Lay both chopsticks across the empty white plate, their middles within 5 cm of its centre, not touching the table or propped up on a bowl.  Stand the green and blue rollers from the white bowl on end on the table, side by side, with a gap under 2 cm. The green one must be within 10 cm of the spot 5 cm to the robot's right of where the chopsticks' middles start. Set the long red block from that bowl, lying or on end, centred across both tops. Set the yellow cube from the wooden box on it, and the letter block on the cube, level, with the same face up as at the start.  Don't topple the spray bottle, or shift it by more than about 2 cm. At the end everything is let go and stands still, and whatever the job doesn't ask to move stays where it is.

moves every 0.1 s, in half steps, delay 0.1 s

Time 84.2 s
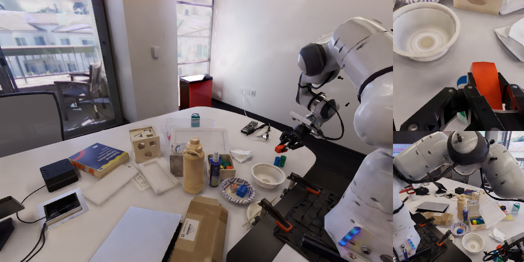C528 R612640460427565476469500595030e608512408

R503516484500492500490
R505518488500492500490
R507520490500492500490
R507522490500494500490
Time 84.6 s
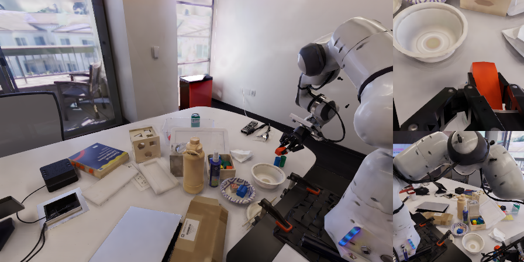C528 R611641457427564474466500594030e608512408

R508520494
R508518496
R508514500
R508512502
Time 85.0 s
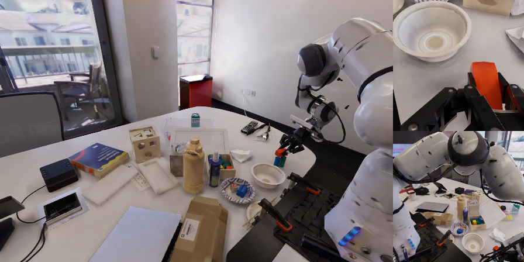C528 R611642456428564474466500594030e608513408

R508510502
R508510502
R508508504
R506506506
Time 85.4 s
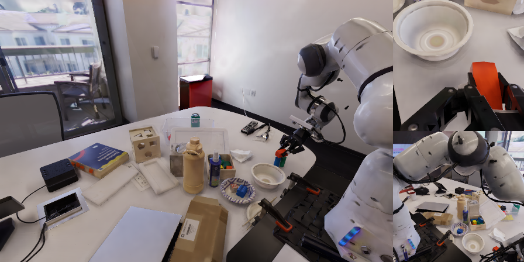C528 R612643455428564473465500594030e608513408

R506502508
R504502506
R502502504
hold
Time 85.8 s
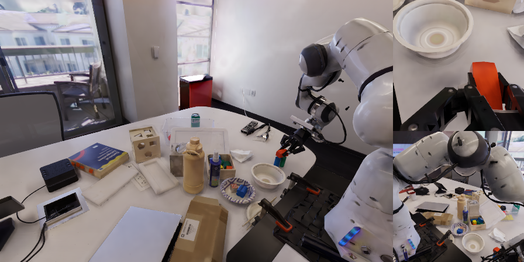C528 R613643456428564473465499594030e610513409

hold
hold
hold
hold
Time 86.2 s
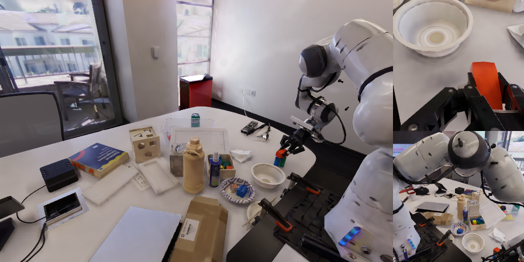C528 R613644456428564473464499593030e610514409

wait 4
R496504500498502498490
R494510500
R494514502500504498490
R494516502
R494516504
R494514506
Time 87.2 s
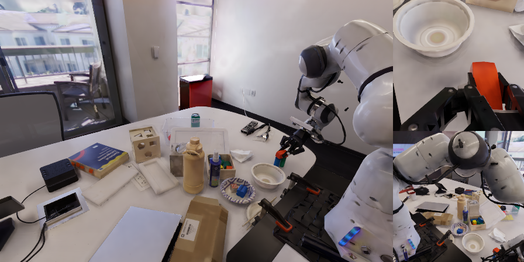C528 R612645456428564472464500593030e610515409

R496512508
R496510508502504496490
R497510510502506496531
R496510508502504496531
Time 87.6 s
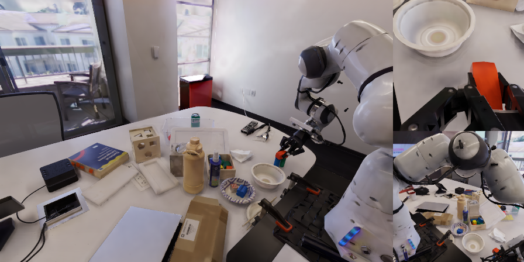C528 R612645456428564473464500593030e609515409

R496508504500504498531
R498504500500502498523
R500502500498502498514
R500500498500502500505
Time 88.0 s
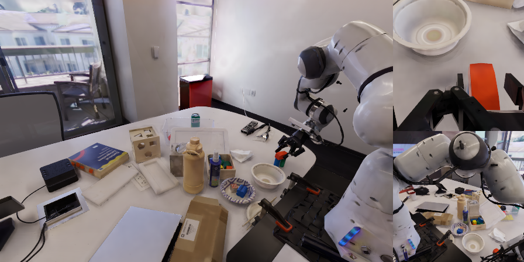C528 R612646457429565474466500594060e609515409

hold
hold
hold
hold
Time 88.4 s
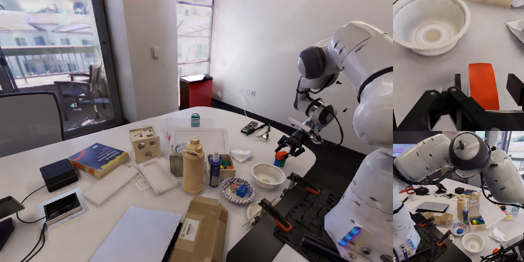C528 R612646457428565474467500594060e609515409

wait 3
R510476503
R518456507
R502440502502498498500
R480426495502498496500
R443434483502498492494
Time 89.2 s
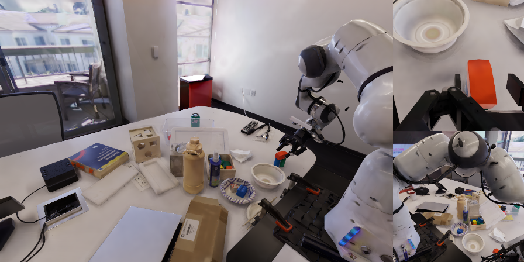C528 R614643458429566476468499595060e607512408

R416446473501500488494
R400462470501500484500
R422472472501502488500
R424478472501504488500
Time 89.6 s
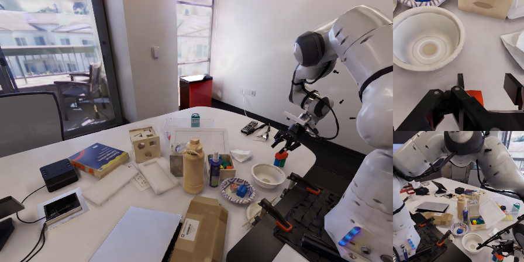C528 R601638456434571476466500594054e599503405

R427480476501506488500
R421482476503506486500
R437480482503504490500
R429482482503504490493e468448464
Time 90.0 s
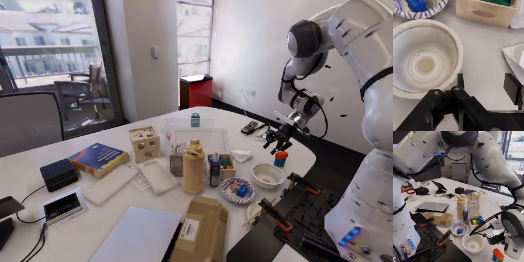C528 R592638454437575478467501594054e592498401

R423482482503504490493e470450462
R413484481503506488495
R429482484504504492500
R425484484504504492500
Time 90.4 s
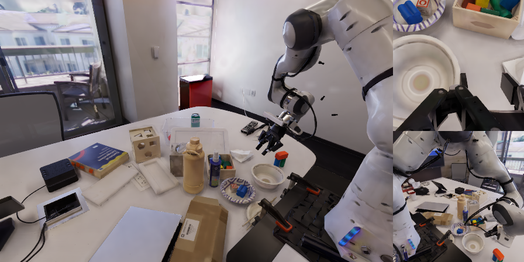C528 R581638452442579479468501595047e586494397

R421486484503504490500
R413488485505504490500
R429488488504504492500
R425490486504504492500
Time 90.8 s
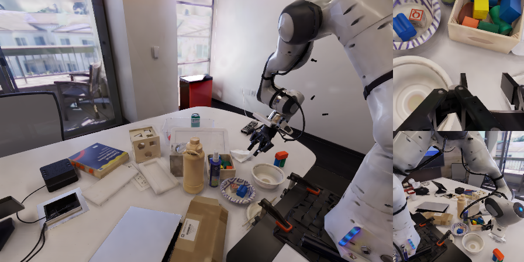C528 R570638450446582482469501595047e579490392

R423492486503504490500
R413494487503504490500
R429492490504502492500
R425496488504502492500
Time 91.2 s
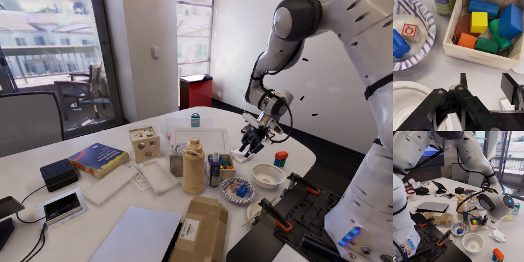C528 R559639448451586484470501595047e574489388

R423500488503504490500
R421502486503504490500
R431500488504504492500
R441506489504502494500
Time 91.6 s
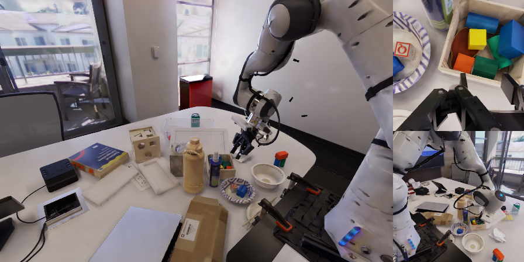C528 R548641446456588485471501596047e568489385

R454512493504502494500
R464516494
R470518496502502496500
R474520497
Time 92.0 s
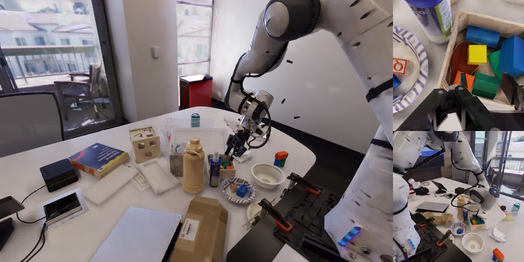C528 R541642444458590487472500596047e564489382

R476520499500502496500
R476520501
R474518503502500496500
R472518506
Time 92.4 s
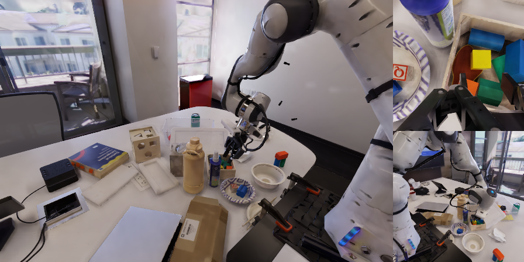C528 R539644442460591488472501596047e563490382

R472516508e492516506
R477514511
R483512513
R487508517
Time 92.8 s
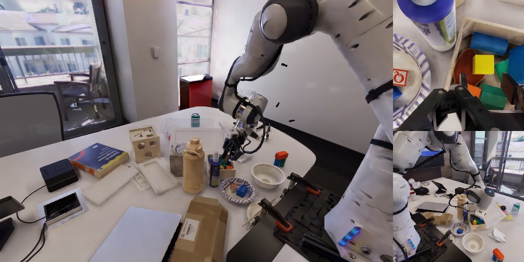C528 R537646441461591488472501596047e562491381

R489508517
R489506517
R489506517
R489506515
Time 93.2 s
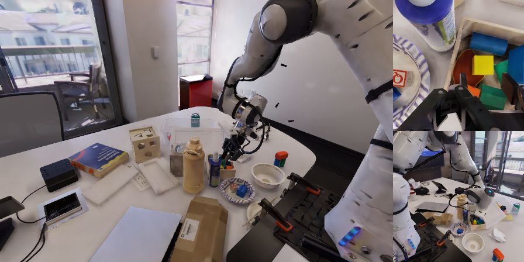C528 R537646441461591488472500596047e561491381

R493506510
R498504506
hold
hold
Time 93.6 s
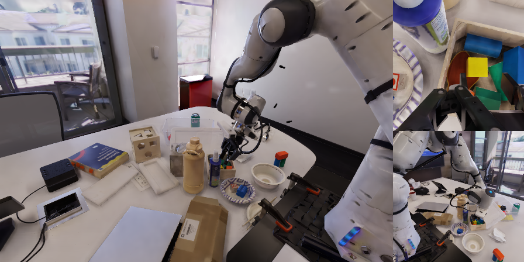C528 R536647443461591489473500596047e561493383

R500498496
R500496496
R500496496
R500496496
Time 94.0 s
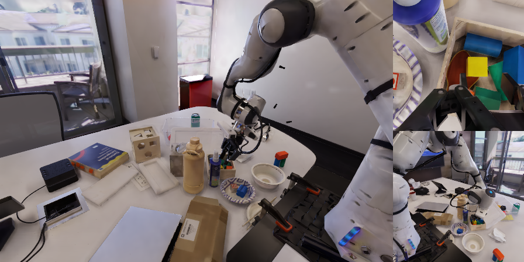C528 R536647443461591489472500596047e561493383

R500496498
R500496498
R500496498
R500496498
R494510494
R490522493502502500500
R488528493
R490536495
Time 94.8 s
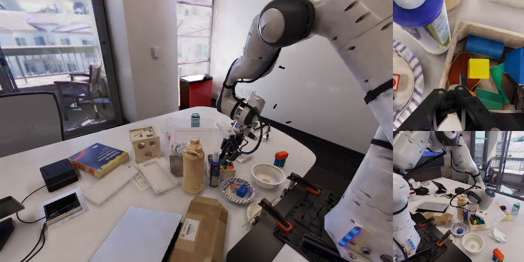C528 R535648442461591488472501596047e561493383

R492538498
R494536502
R494530506
R494530508506500502500
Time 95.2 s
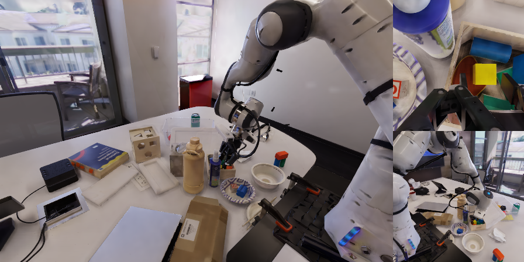C528 R534651440461591488473501596047e560495383

R494530508506500502500
R496526508506500502500
R496526508506500502500
R498524508506498502500
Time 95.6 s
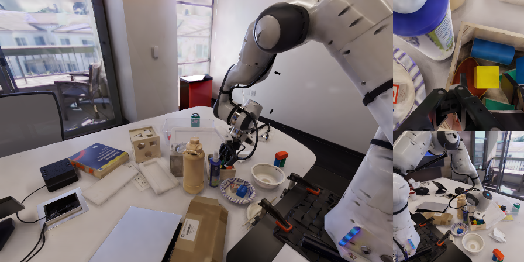C528 R533653440461591488474502596047e559497384

R499520510506498502500
R501516510506498502500
R501514510506498502500
R501514510506498502500
